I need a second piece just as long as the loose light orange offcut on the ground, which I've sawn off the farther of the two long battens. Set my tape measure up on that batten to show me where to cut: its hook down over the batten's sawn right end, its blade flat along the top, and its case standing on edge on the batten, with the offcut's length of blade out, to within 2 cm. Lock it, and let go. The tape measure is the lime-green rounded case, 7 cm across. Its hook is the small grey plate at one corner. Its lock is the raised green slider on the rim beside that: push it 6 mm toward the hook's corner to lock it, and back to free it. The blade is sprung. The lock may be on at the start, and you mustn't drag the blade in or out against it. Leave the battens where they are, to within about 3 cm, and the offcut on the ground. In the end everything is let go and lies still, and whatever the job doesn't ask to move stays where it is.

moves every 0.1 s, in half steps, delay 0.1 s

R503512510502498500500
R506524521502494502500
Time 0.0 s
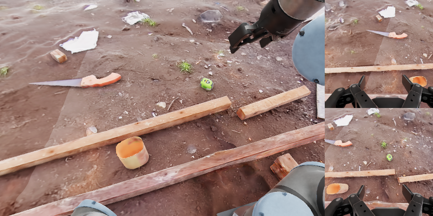C549 R556575369487588546597502525088 L395574330489587548597499525088

R513556546506488505500
R519584568507482507500
R526618597511474509500
R534642618513468511500
R539660633515464512500
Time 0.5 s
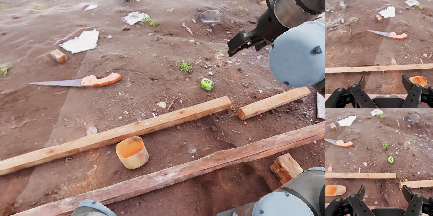C549 R558586378480586547594504534088 L395574330489587548597499525088

R544672641517462514500
R547678646517462514500
R547680646517460514500
R547682646517460514500
R547682646517460514500
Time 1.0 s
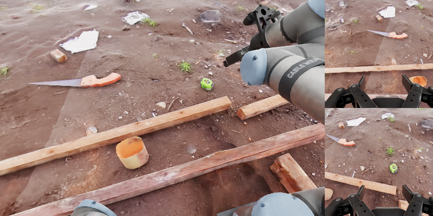C549 R564612401464580548585507552088 L395574330489587548597499525088

R546682643517462514500
R546680643518462516500
R538680635517464514500
R531678626515468514500
R519676609513472511500
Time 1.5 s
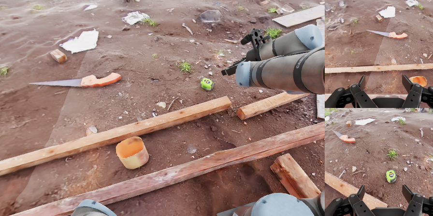C549 R570639422449573546572507569088 L395574330489587548597499525088

R510672596511478509500
R500658578507482507500
R495644566508486505500
R493616550506490503500
R494592538504492502500
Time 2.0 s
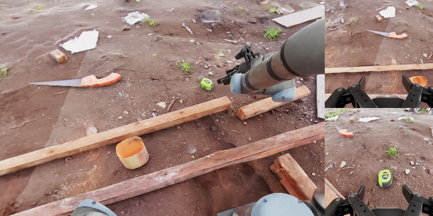C549 R571663435441568543564507576088 L395574330489587548597499525088

R496560524
R499536514
R499520508
R500510504
R500504502
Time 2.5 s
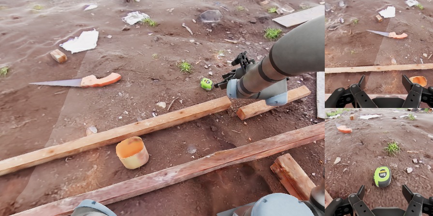C549 R570671438440568543563507578088 L395574330489587548597499525088

R500502502
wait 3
R495506506
R489512511498502502500
R476526522
R460540532496504504500
R454548537498504504500
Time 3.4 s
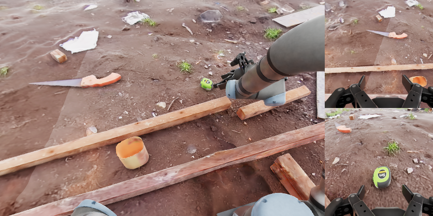C549 R569673440440567543563507577088 L395574330489587548597499525088

R450552539
R450552537
R452550533
R461542526
R468534521
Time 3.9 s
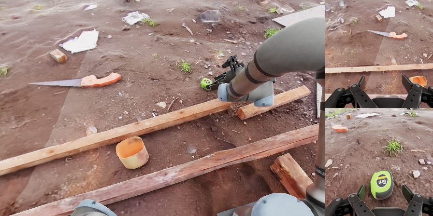C549 R561680445439567543564509576088 L395574330489587548597499525088

R478522514
R487514509
R493508505498502500460
R496504502498502500460
R498502500498502500460
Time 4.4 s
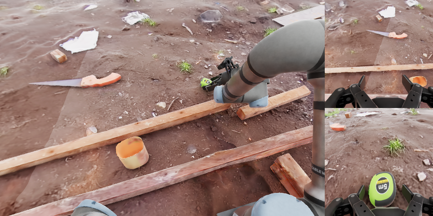C549 R559683447440567543564509576088 L395574330489587548597499525088

hold
R500500500500500500460
R500498498500500500460
R500498498500500500460
R500498498500500500460
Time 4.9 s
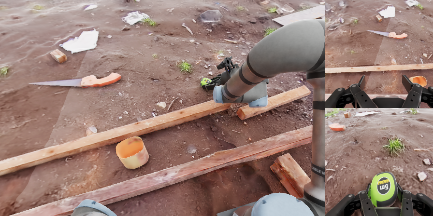C549 R559683447440567543565509576060 L395574330489587548597499525088

R500488498 L515504508502504500487
R500478498500498500490 L529510513502510498487
R499454492507490493490 L567522531506522497487
R497434486514484485490 L600532546509532495490
R495416469527466473490 L642544565513544493500
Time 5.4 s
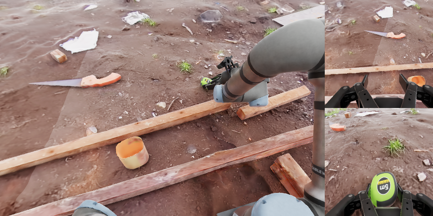C549 R559680447440568543563508577060 L400575333492587549598497520075

R495404455538452460490 L673554580517554492500
R492402441550436445490 L696560589519562492500
R491404429559424436490 L709566594521566490500
R490414423566416428490 L717568595521568490500
R488424418568410425490 L721570595521570490500
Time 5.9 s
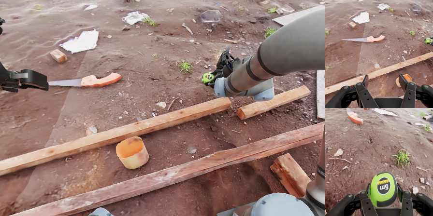C549 R558667439445573542536475590060 L426584346512581557599493490075

R488438418570408423490 L723570595521570490500
R490450421570406421490 L723570595521570490500
R490460423572406421490 L724570593519570490500
R492466425572406421490 L726570594519570490500
R491470427572406421490 L726570594519570490500
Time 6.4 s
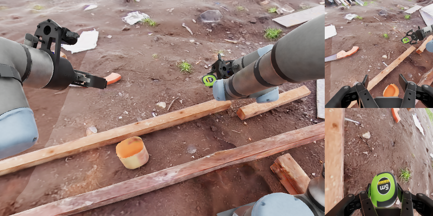C549 R556659427455577546475440576060 L459594361537574556588491454075

R489472427572408421490 L726570594521570490500
R490476425572408421490 L724572591521568490500
R488480422572410421490 L722572591521568490500
R489490416570412423490 L712576588521566490500
R487500410568412425490 L703584583519564490500
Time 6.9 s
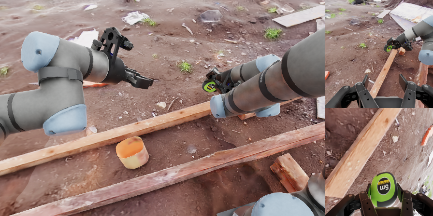C549 R555656415463575555423442527060 L492605375559566546566494425075

R487514412561422432490 L681598575517556492500
R487524416555428439490 L662608567515550493500
R489530433543444452490 L643620559513544493500
R491536447532458465490 L627630553513540495500
R496532465520474478490 L612626546511536495500
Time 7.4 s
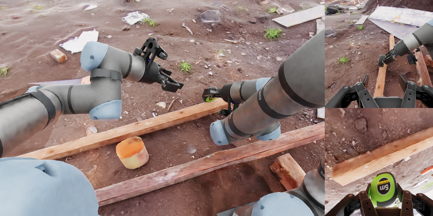C549 R553659403464570562407469481060 L517621386573560533543498410075

R498528480513484487490 L598620540511532495500
R499518490507492493490 L577598530508524497500
R498512496504496496490 L560576524506518497500
R500506498 L541550516504512498500
L525530509502508498500
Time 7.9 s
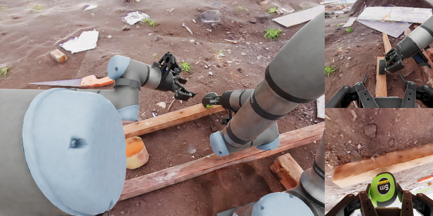C549 R552662401464568563407475473060 L529636391578557525530502405075

L514516505
L508508503
L504502502
hold
hold
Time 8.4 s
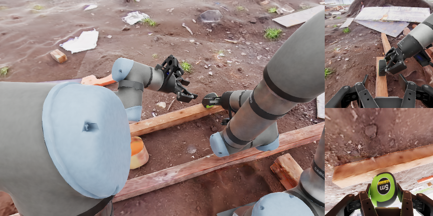C549 R552662400464568564407476473060 L531638392579557524528502404075

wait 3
R500500502
R498502504
R498502504
R497504506
R497504506
R497504508
R497502508
R497502508
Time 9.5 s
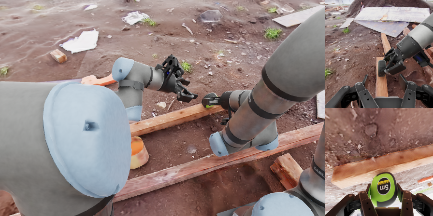C549 R552663401464568563407476473060 L531638392579557524528502404075

R497502508
R497504506
R500504504
R500506502
R500506502
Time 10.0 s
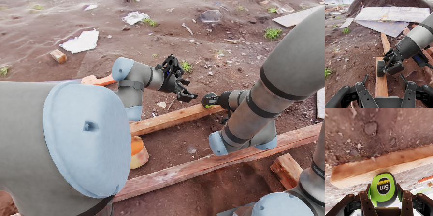C549 R552664402464568563407476473060 L531638392579557524528502404075

R500506502
R500504502
R500504502
R500504500
R500504500
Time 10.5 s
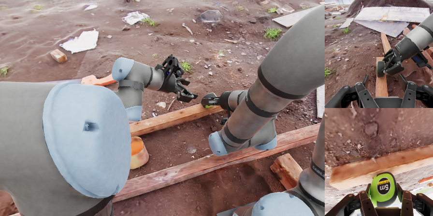C549 R552664402464568564407476473060 L531638392579557524528502404075

R500506500
R500500500
hold
R500498500
hold
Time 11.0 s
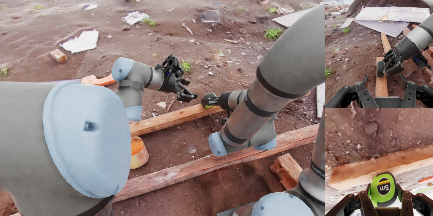C549 R552665402464568564407475473060 L531638392579557524528502404075

R500498498500500500528
R500498498500500500528
R500496498500500500528
R500496498500500500528
R505486490500500500525
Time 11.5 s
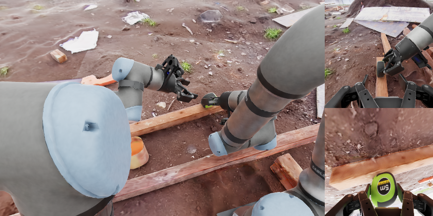C549 R552664402464568564407475473081 L531638392579557524528502404075

R508476483500500500507
R517456474498502500500
R526442466496502502500
R543440470483512506500 L504504500
R561446478471520513500 L506506501
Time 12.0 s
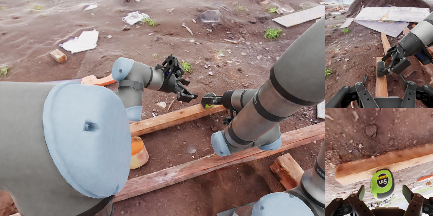C549 R554658399464569563407475474088 L531638392579557524528502404075

R583460494450534521500 L523524508
R599472510435544527500 L541542514
R611482519422552530500 L564566523
R618486524414558533500 L583586531
R614490528412560535460 L591598532
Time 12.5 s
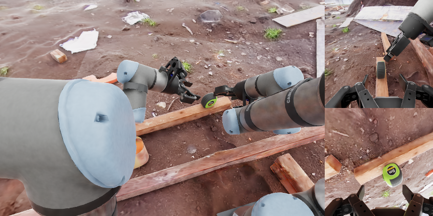C549 R568654400466582547408460503088 L536643394579557524528502404075

R610494529410562537460 L593604534
R599500532410562537460 L580600526500500498487
R591508534408562537490 L566596521500500498487
R583512537408562537460 L551588515500500498487
R578514538408562537460 L539582512
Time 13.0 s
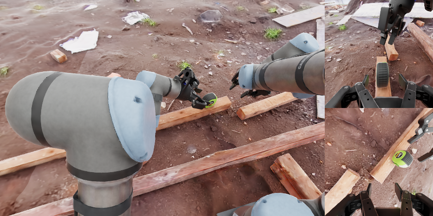C549 R583655404460590517425457551047 L548658398579556524528502404064

R575516538408562537460 L527566509
R572516540408562537460 L521554506
R570516539410560535464 L514536503
R568516539412560535479 L508522503
R557514532427550529491 L504512500500500500460
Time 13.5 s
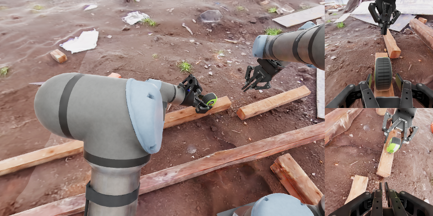C549 R594657410444583490454480587008 L552666399579556524528502404062

R547512527439540524493 L502506500500500500460
R532508517460526516500 L502502500500500500460
R521506512475516509500
R511506507485508505500 L500500500500500500460
R506504505494504503500 L500500500500500500465
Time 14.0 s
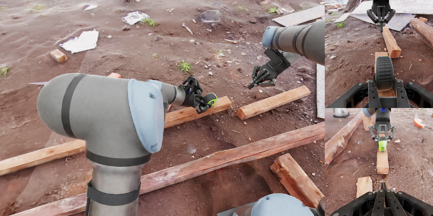C549 R600658413434573481471499596000 L552667399579556524528502404036

R504504502 L500500500500500500465
R502504502 L500500500500500500465
R502504502
hold
hold
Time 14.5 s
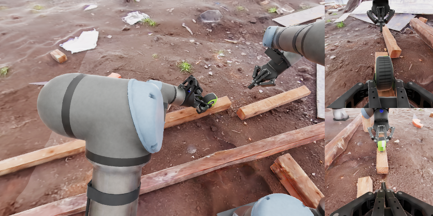C549 R600658413433572480472500596000 L552667399579556524528502404036

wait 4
R486502495 L500498500
R473504491 L500496500
R442512482 L500488500
R412514475 L500482500
R387520468 L500480500
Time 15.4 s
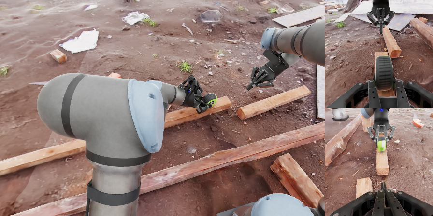C549 R596660412433572480471500596000 L552667399579556524528502404036

R369524462 L500480500
R359526459 L500484500
R354528457 L500488500
R362524458 L500492500
R371522461 L500494500
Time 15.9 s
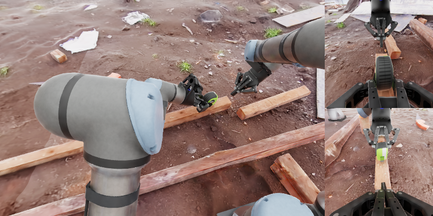C549 R576664407434572480471500596000 L552665399579556524528502404036

R397516467 L500496500
R418510473
R444504482
R461502488
R475500491
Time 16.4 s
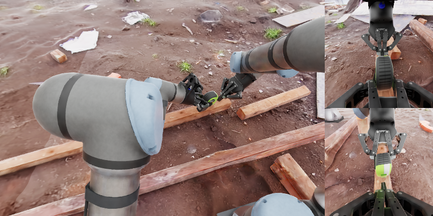C549 R562666403434572480471500596000 L552664399579556524528502404036

R484498494
R492498497
R496498498
hold
hold
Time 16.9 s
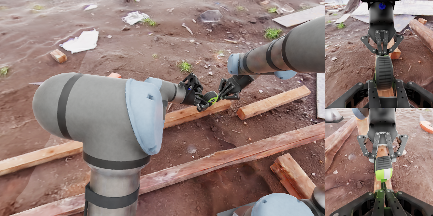C549 R561666402434572480471500596000 L552664399579556524528502404036

hold
R498498500
R496498500
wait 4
R500498500
hold
R500496500
R500494500
R500492500
R500492502
R500492502
R502494502
R510494505
R517494508
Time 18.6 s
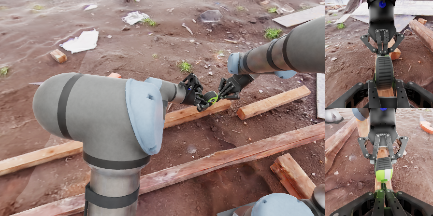C549 R561665402434572480471500596000 L552664399579556524528502404036

R552490517
R586488527
R629484539
R662480547
R682476553
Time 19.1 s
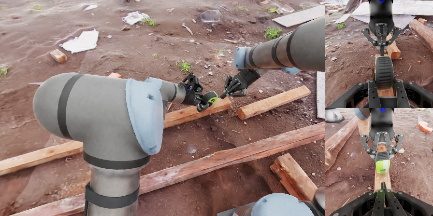C549 R572663406434572480471500596000 L552664399579556524528502404036

R691474554
R666478547
R639482538
R594488524
R559494514
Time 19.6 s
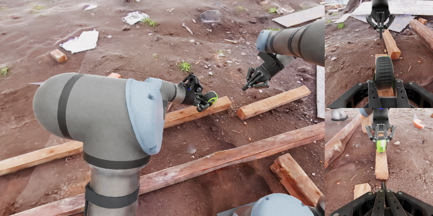C549 R596659413434572481471500596000 L552664399579556524528502404036

R531498507
R518502504
R510504501
R506504501
hold
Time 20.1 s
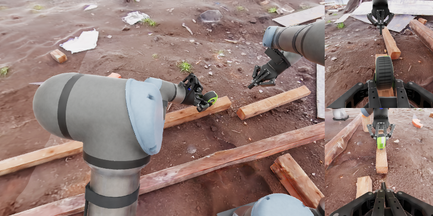C549 R600658414433572480471500596000 L552664399579556524528502404036

hold
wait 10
L510498503497500508490
L521498506497500514490
L547494515491500527490
L572490522488498541490
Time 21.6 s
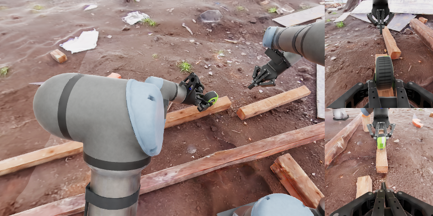C549 R600659414433572480471500596000 L553664400577559523528502404036

L594488528483498552490
L607484531480498560490
L612484530480500562490
L612486528480500560490
L594498522483500550490
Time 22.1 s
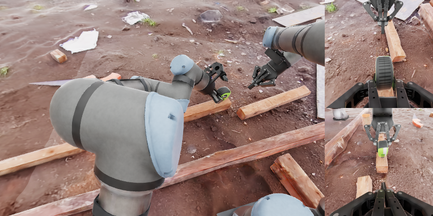C549 R600659414433572480471500596000 L569662405557580517528500404036

L579504518486500539490
L555508512491500527490
L537512508494500517490
L522510504497500510490
L512508501
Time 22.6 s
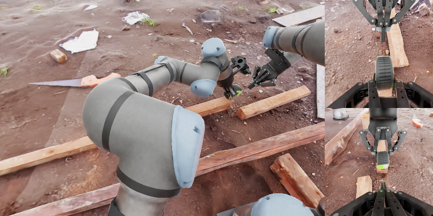C549 R600659414433572480471500596000 L578663407543589512528500404036

L506506501
L502504500
hold
hold
hold
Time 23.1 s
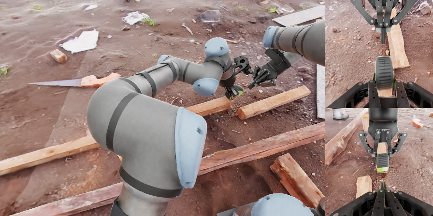C549 R600659414433572480471500596000 L579664407542590512528500404036

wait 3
L498502498
L496504498
L494506497
L490510497
L486508497
L482508496
L478504496500500504490
L475502493
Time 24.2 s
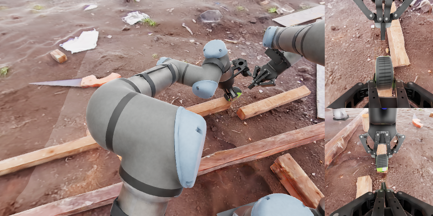C549 R600659414433572480471500596000 L577666407542590512528499404036

L471502493499500508490
L469502493497500508490
L467502493497500510490
L465502490497500510490
L463504490497500510490
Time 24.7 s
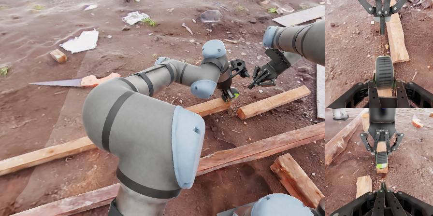C549 R600659414434572480471500596000 L574666405538592511528500404036

L465504490497500510490
L465504490497500510490
L463502490497500508490
L457502490497500506490
L451500487
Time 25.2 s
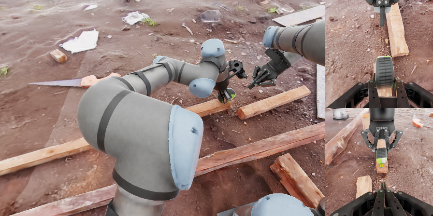C549 R600659414434572480471500596000 L569666404534593510528500404036

L441500484
L432498481502500500490
L412498475502500496490
L396498471505500492490
L373498463505500490490
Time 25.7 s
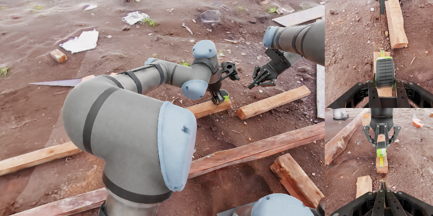C549 R600659414433572480471500596000 L559666401534593510528500404036

L358500457505500490490
R484498494 L342500454503500490490
R469496491 L332502451503500492490
R430490479 L328502448503500494490
R396482471 L325504446
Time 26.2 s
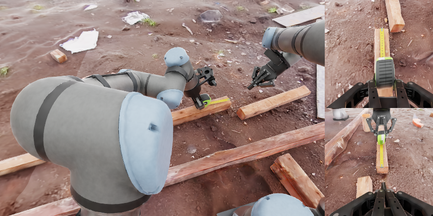C549 R598659413433572480471500596000 L536666395539591511528500404036

R357482459 L325504446502500496490
R328484450 L325504446
R311492442 L325504446
R303500440 L325504446
R303506440 L325506446
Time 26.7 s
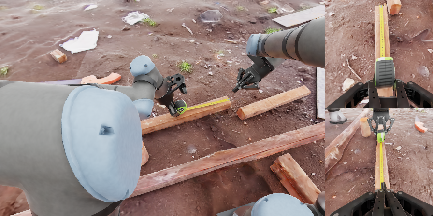C549 R575657407434572480471500596000 L510667387540591512528501404036

R303512438 L325506444
R305516440 L335506447502500500490
R305518438 L346506450
R305518440500500502500 L372506459
R305518438 L393508465
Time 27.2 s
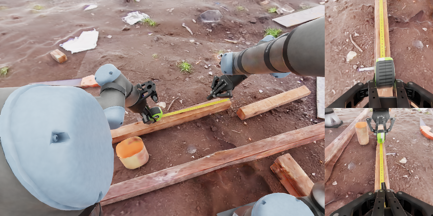C549 R545660398434572480471500596000 L485668379540591513528501404036

R305518438 L424510476
R305520438 L450510483
R319518443 L471510489500500502490
R333516447 L484508494
R366512456 L492506497500500504490
